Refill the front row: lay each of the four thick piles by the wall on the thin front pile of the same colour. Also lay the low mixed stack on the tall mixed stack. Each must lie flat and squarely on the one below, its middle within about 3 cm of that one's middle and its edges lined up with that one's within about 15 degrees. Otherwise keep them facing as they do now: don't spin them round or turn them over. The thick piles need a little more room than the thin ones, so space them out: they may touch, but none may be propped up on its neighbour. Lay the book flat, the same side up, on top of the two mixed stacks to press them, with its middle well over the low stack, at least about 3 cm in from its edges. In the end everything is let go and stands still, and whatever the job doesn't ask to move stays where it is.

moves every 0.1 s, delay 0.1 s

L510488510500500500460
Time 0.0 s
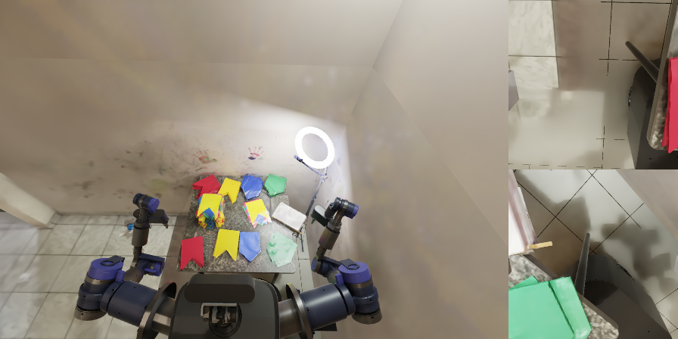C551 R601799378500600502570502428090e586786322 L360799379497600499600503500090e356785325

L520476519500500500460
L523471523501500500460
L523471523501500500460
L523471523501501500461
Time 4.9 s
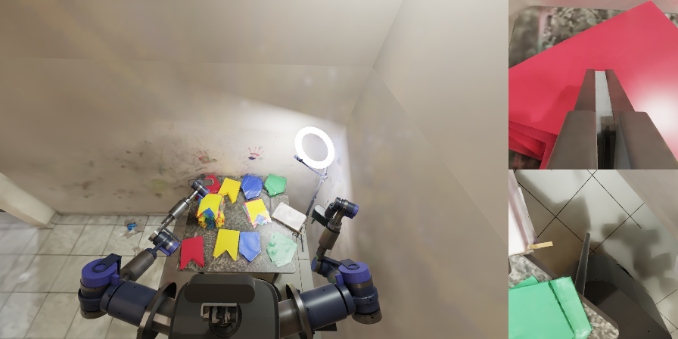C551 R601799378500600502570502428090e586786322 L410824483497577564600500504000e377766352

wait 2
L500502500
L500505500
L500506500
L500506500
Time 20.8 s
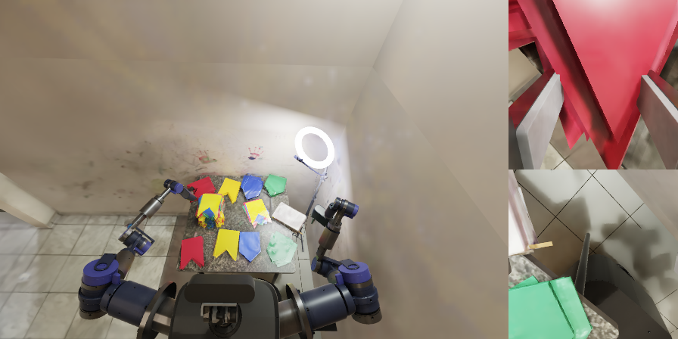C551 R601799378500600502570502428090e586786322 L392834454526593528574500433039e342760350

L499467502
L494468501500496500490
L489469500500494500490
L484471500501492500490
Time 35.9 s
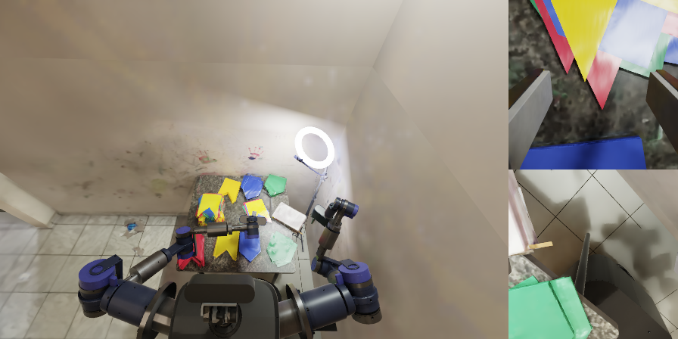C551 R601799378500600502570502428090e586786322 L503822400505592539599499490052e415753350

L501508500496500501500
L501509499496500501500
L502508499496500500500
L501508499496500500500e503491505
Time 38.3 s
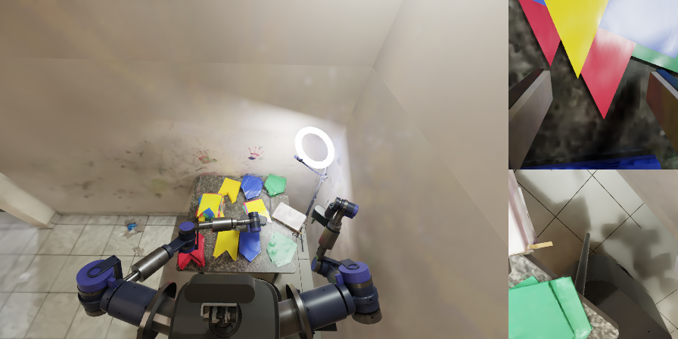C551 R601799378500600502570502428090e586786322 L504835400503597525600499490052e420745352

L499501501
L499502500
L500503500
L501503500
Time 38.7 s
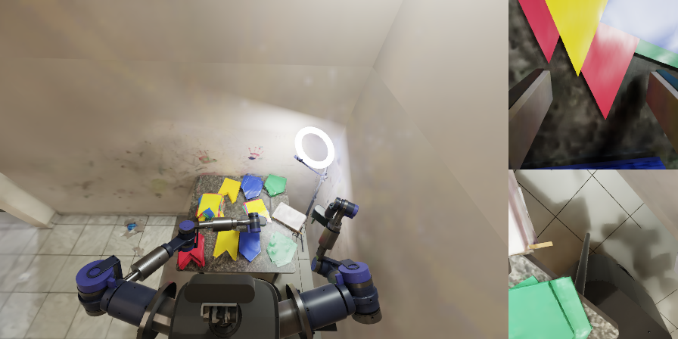C551 R601799378500600502570502428090e586786322 L504836400503597526599499490052e420744353

hold
Le502495502
Le502495502
hold
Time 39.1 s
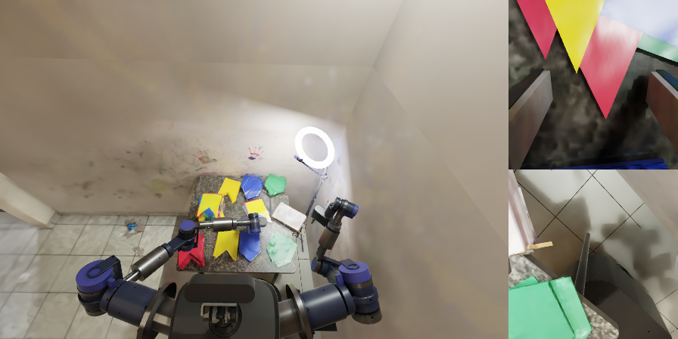C551 R601799378500600502570502428090e586786322 L504837400503597525600499490052e420744353

hold
hold
hold
L500501500
L500502500
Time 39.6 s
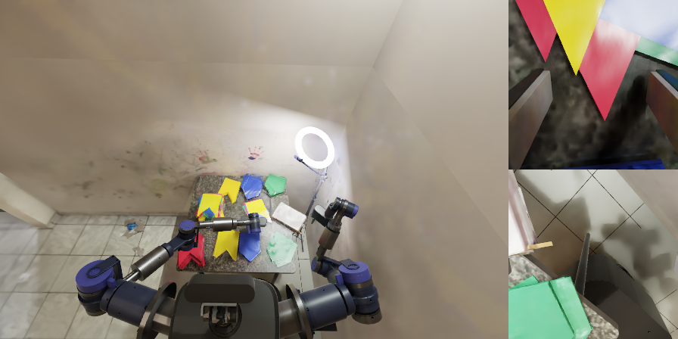C551 R601799378500600502570502428090e586786322 L504837400503597525600499490052e420744353

L500503500
L500503500
L500502500
L500502500500499500500
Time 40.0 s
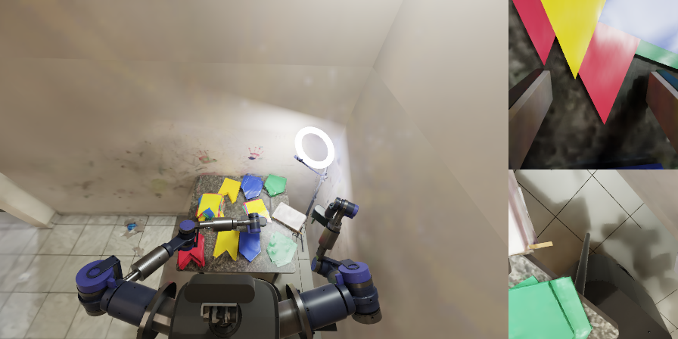C551 R601799378500600502570502428090e586786322 L504838400503597526600499490052e420743353

L500503500e503494501
L500503500e503494502
L500500500
L500500500
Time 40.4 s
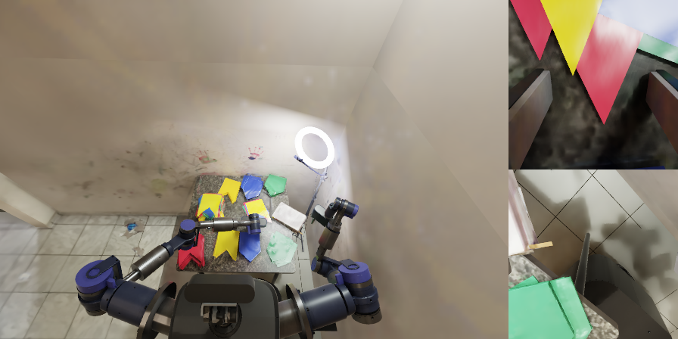C551 R601799378500600502570502428090e586786322 L504839400503597525600499491052e421743353

hold
hold
L500500500500500500460
L500500500500500500460
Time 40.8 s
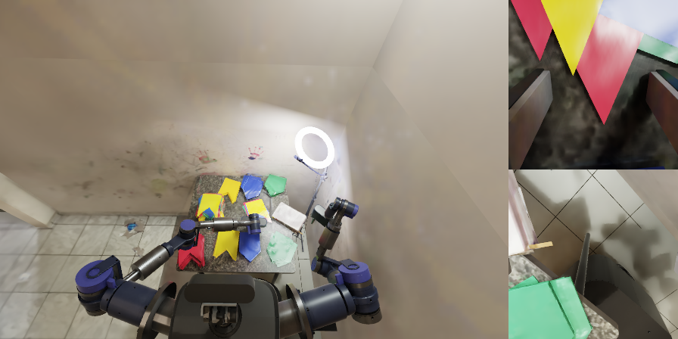C551 R601799378500600502570502428090e586786322 L504839400503597525600499491042e421743353

L500500500500500500467
L500500500500500500476
L500500500500500500476
L500500500500500500476
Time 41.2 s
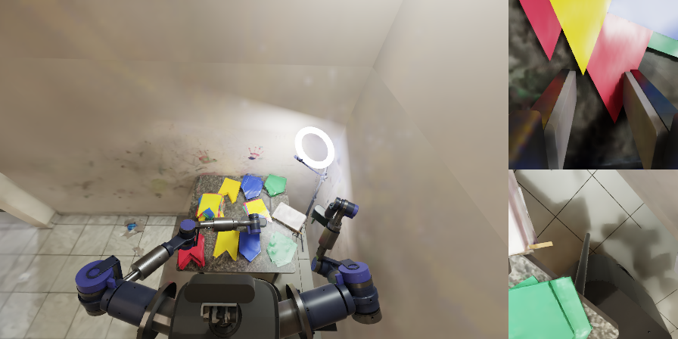C551 R601799378500600502570502428090e586786322 L504839400503597525600499491025e420742354

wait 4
L499486500
L499472500
L495469502
L491469502500502500490
L484472502500503500490
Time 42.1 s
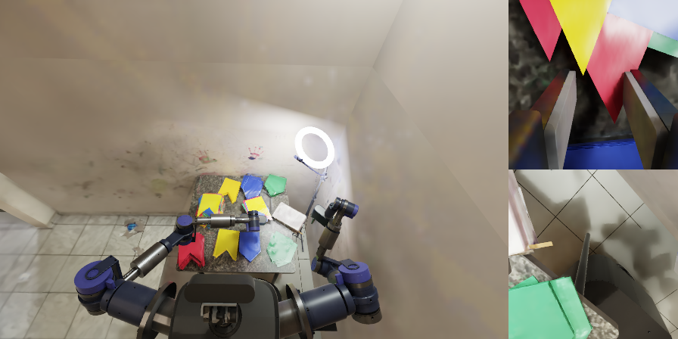C551 R601799378500600502570502428090e586786322 L502827400503597525599499490025e415738359

L480474502500504500490
L478476502500504500490
L477477502500504500490
L476479502500504500490
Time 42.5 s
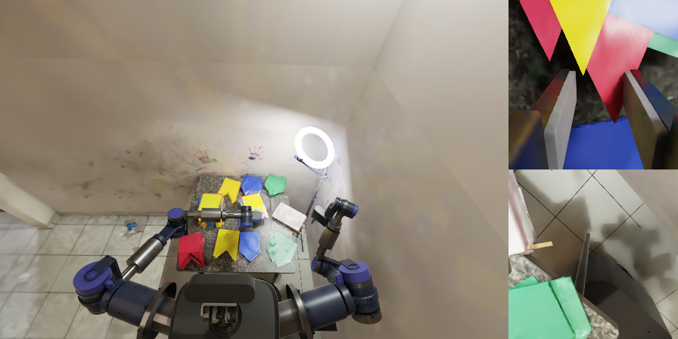C551 R601799378500600502570502428090e586786322 L494818400505597525599499485025e405735365

L475479502501504500490
L474480502501504500490
L474480502500505500490
L473481502500505500490
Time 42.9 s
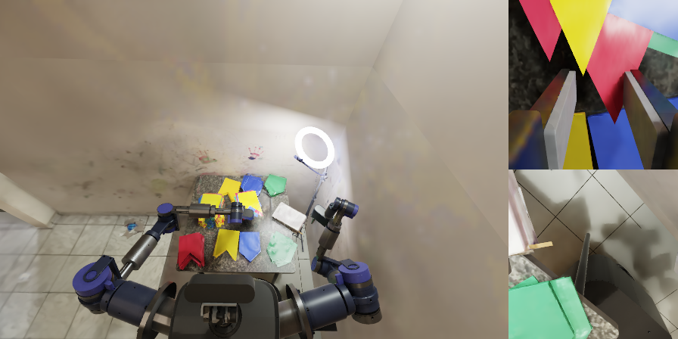C551 R601799378500600502570502428090e586786322 L483809400507597525597499478025e392732370

L473482502500504500490
L473482502500504500490
L474481502500505500490
L485489502
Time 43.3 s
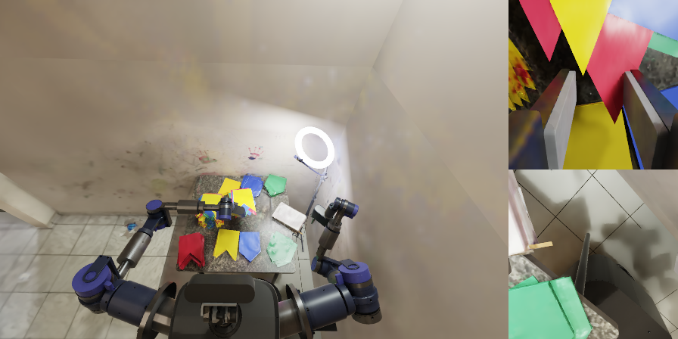C551 R601799378500600502570502428090e586786322 L472801401509597525596499471025e380730373

L496498501
hold
hold
L492500502e493500500
L472502507499504500490e471501499
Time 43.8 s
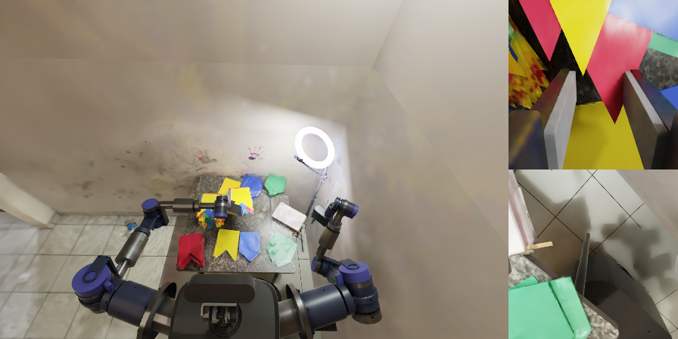C551 R601799378500600502570502428090e586786322 L469799401509597524595499469025e371729373

L448505511498508500490e446502496
L429505511499509500490e427502489
L418503507500511500490e417499481
L416501502500511500490e416495474
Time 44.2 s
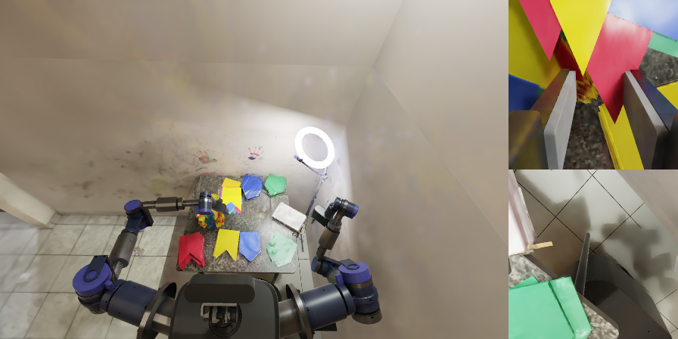C551 R601799378500600502570502428090e586786322 L441800406512597522589499454025e348728369

L423498498501509500490e426492470
L440496494501507500490e443492472
L463497495501504500490e466494481
L485499499e487497493
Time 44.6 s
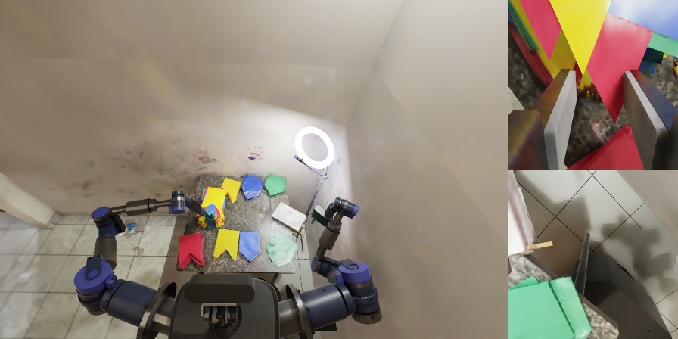C551 R601799378500600502570502428090e586786322 L415799405514597522583500444025e324726360

L497500500
hold
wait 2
L498504499
L495507499
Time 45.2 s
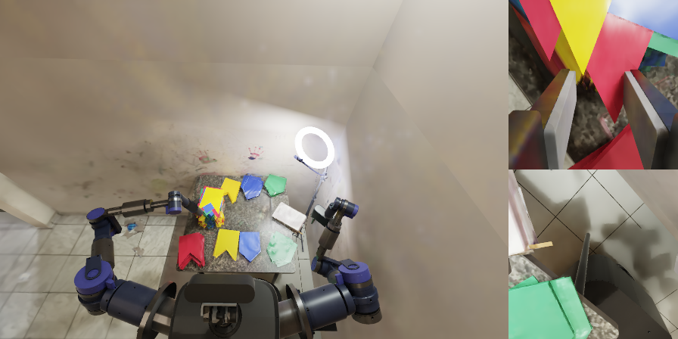C551 R601799378500600502570502428090e586786322 L414799405515596522583500444025e321726359

L495508499
L495507499
L496506499
L497506499e500509496
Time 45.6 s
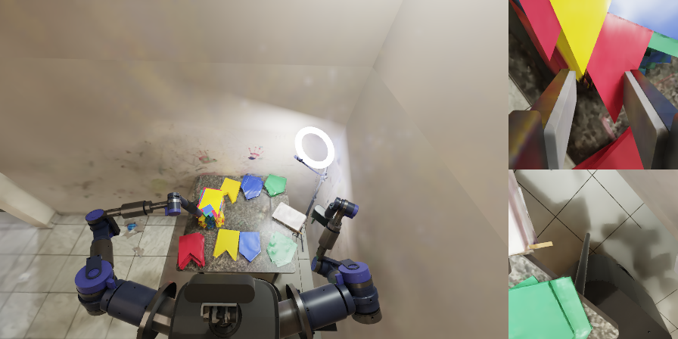C551 R601799378500600502570502428090e586786322 L413802405515596522583500444025e319727357

L498506499e500511496
L498506499
L499505499
L499505500
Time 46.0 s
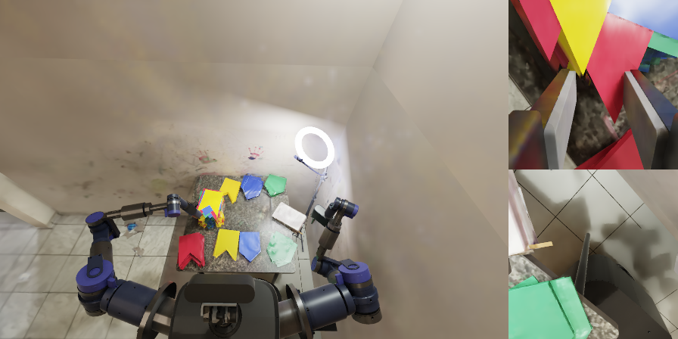C551 R601799378500600502570502428090e586786322 L412804404515596522583500444025e319729356

L499504500
L499503500
L499503499
L499503499e502510497
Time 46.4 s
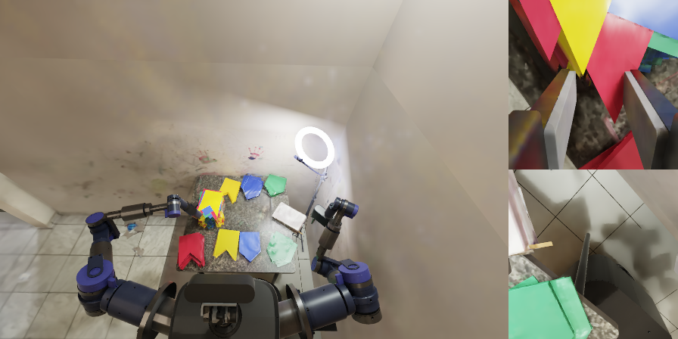C551 R601799378500600502570502428090e586786322 L412805404515596522583499444025e318730355

L499503500e502511497
L500504499
L500503500
L500502500
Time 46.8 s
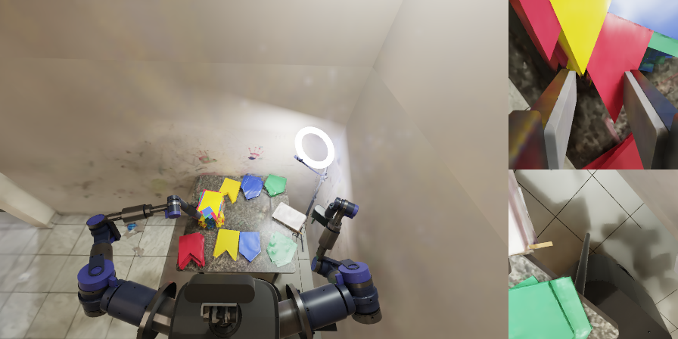C551 R601799378500600502570502428090e586786322 L411807404515596522583499444025e318733354

L500503500
L500503500
L499502499
L499502499e502508497
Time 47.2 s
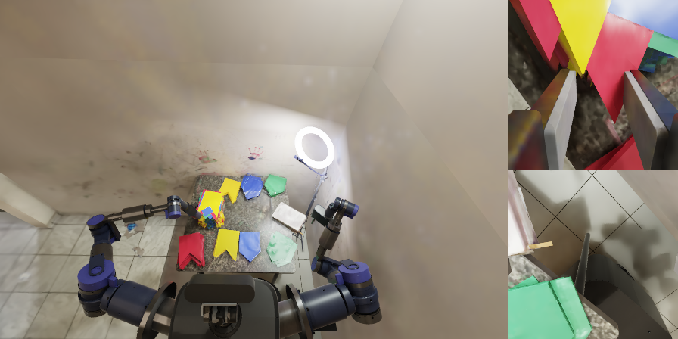C551 R601799378500600502570502428090e586786322 L411807404515596522583500444025e319733354

L500503500e502509497
L500503499
L500503499
hold
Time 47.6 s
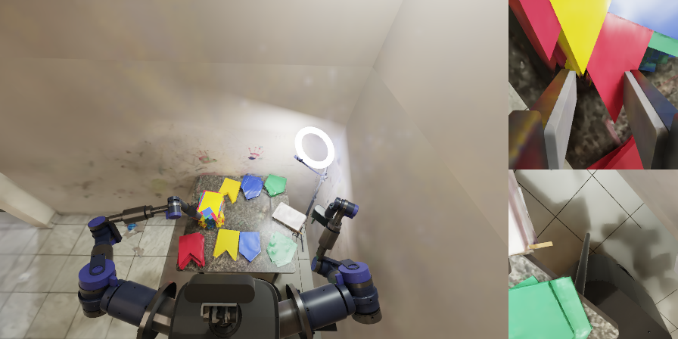C551 R601799378500600502570502428090e586786322 L411809403515596522583499444025e319735353

hold
hold
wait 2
L500500500500500500522
L500500500500500500522
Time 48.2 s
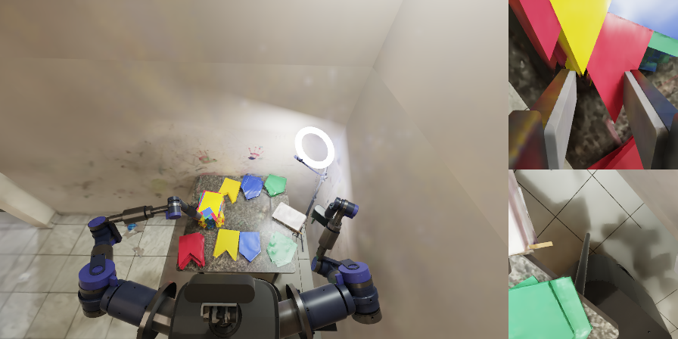C551 R601799378500600502570502428090e586786322 L411809403515596522583500444033e319736353

L500500500500500500513
hold
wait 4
L504482500
L508465500
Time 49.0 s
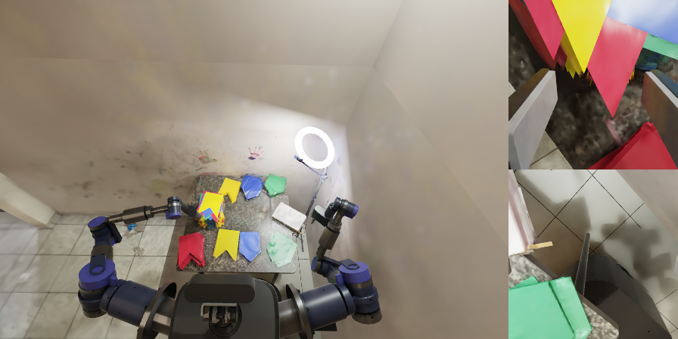C551 R601799378500600502570502428090e586786322 L411807403514597521583500444046e320735355

L517461502
L523464501
L515480501
L505495501
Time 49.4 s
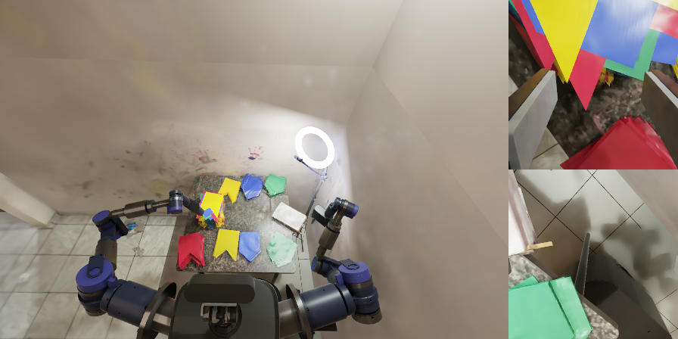C551 R601799378500600502570502428090e586786322 L419793404516596522582499443046e324731359

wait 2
R499500502e500500500
R497502510502497499500e499499501
R495503520504494498500e497499503
R491504529505493497500e496498505
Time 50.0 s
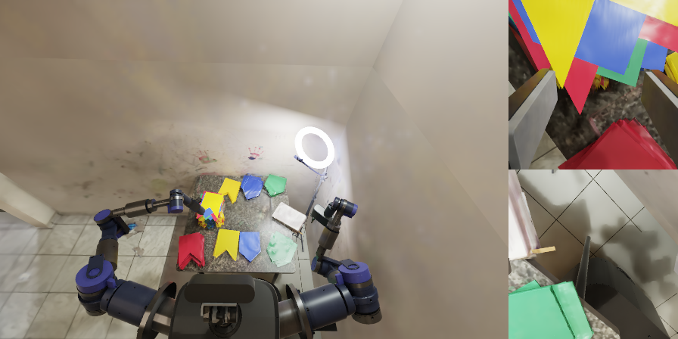C551 R601800381502600504571502430090e586786322 L419793404516596522582500443046e325731360

R486506538506491496500e496497507
R481507546507488496500e495496508
R475507552509486496500e494495509
R468506556510485496500e493495509
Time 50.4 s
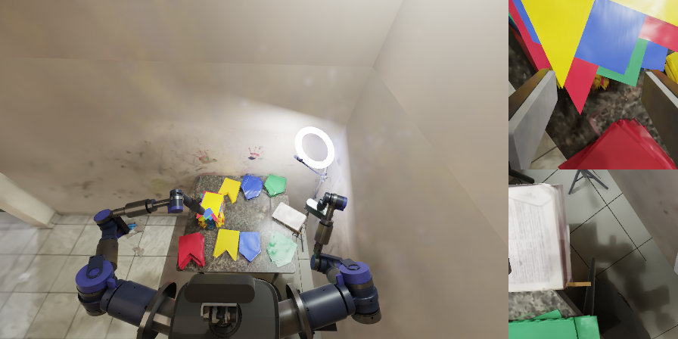C551 R595802399507599515581503442090e584784325 L419793404516596522582500443046e325731360

R460506559511485496500e492495510
R453507561512484496500e492494510
R447508560513483496500e493494510
R442507558513483497500e493494511
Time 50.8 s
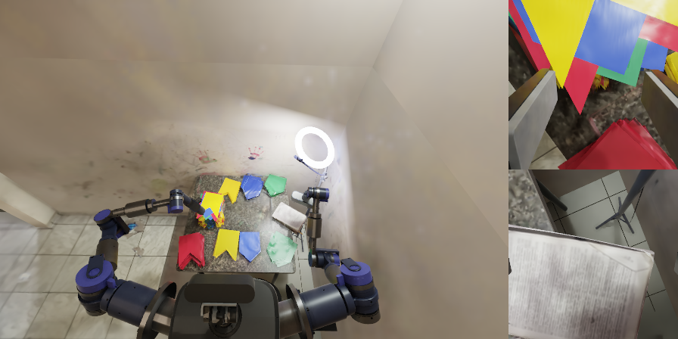C551 R577805426507594534593506464090e581782329 L419793404516596522582500443046e325731360

R438508554513484497500e492493512
R436508549513484498500e492493511
R435509544512484499500e493492512
R437509540512486499500e494492512
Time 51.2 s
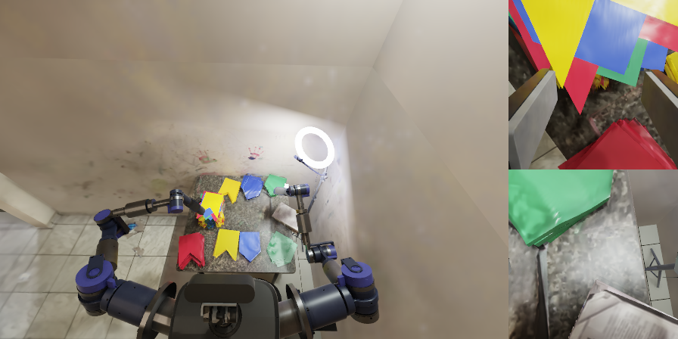C551 R551809449500585553599506490090e578779334 L419793404516596522582500443046e325731360

R440509535512487499500e493492511
R444510529511487499500e494492510
R449511524510488499500e495493510
R456510522510490499500e495493509
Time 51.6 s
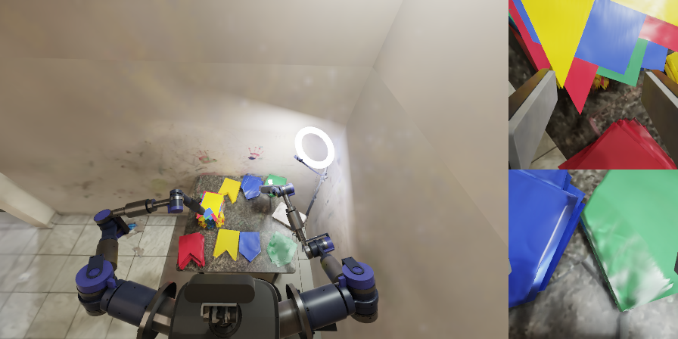C551 R523815466488573567599504513090e575775339 L419793404516596522582500443046e325731360

R462509518510492500500e496493508
R469507515508493500500e497494507
R475507513507493500500e497494507
R480505511506495500500e498495506
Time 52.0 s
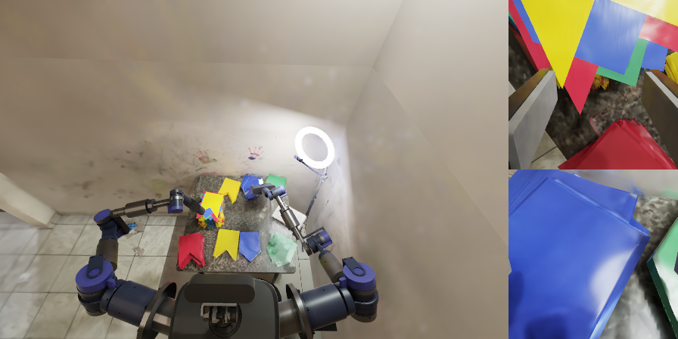C551 R508818473480564574597501525090e574773342 L419793404516596522582500443046e325731360

R486505508505496499500e498496505
R491503506504497500500e499497503
R496502503e499498502
Re499499501
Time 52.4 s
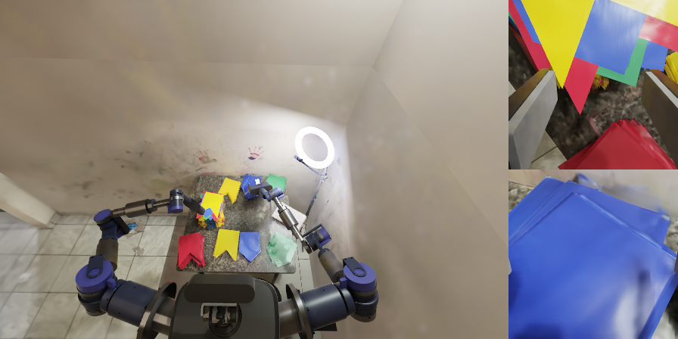C551 R504820476477560576596500529090e573772344 L419793404516596522582500443046e325731360

hold
hold
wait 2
R499502500500500500460
R499504500500500500460
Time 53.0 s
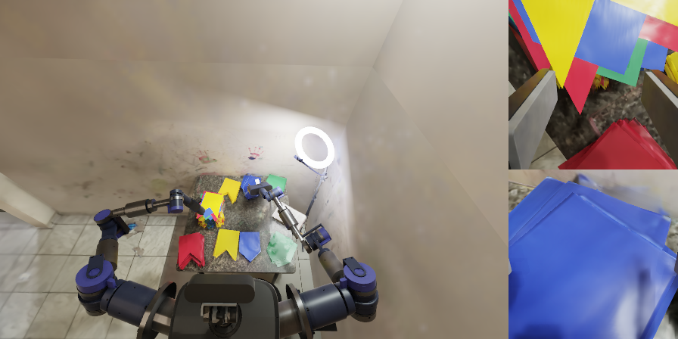C551 R504820476477560576596500529071e573771344 L419793404516596522582500443046e325731360

R500506500500500500460
R500506500500500500460
R500506500500500499462
R500505500500500500479
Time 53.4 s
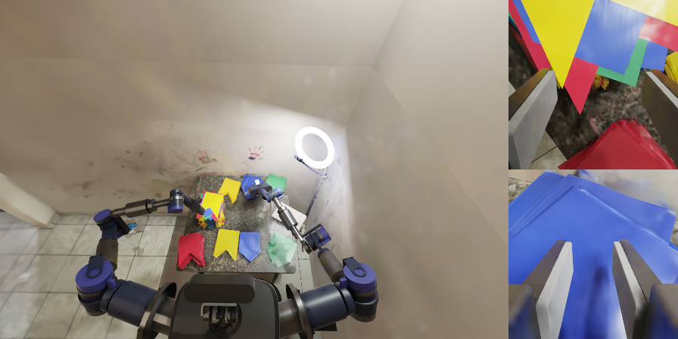C551 R504822476477560576596499529011e573771344 L419793404516596522582500443046e325731360

R500505500
R501506500
R500506500
R499506500
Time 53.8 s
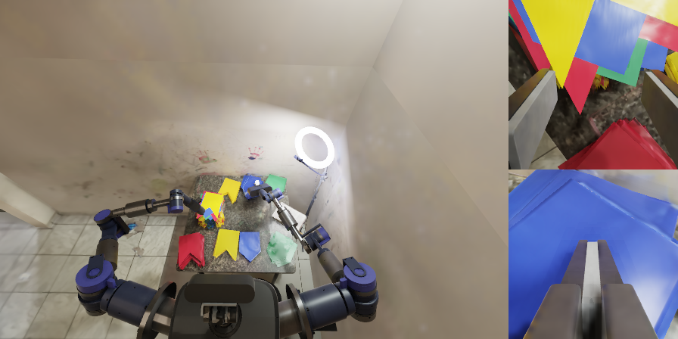C551 R504825476477560576596499529000e572771344 L419793404516596522582500443046e325731360

R500506500
R500505500
R500503500
R500503500
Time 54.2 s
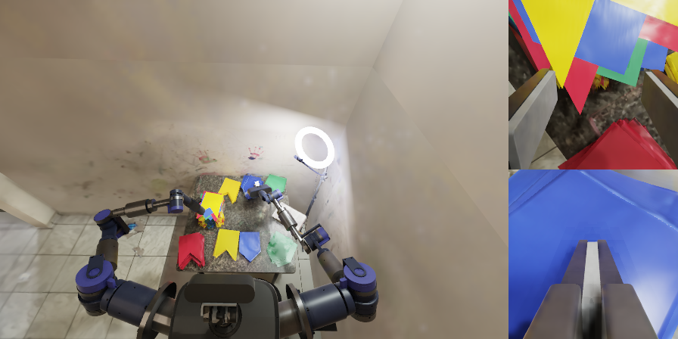C551 R504827476477560576596499530000e572771343 L419793404516596522582500443046e325731360

R500504500
R500503500
R500503500
R500504500
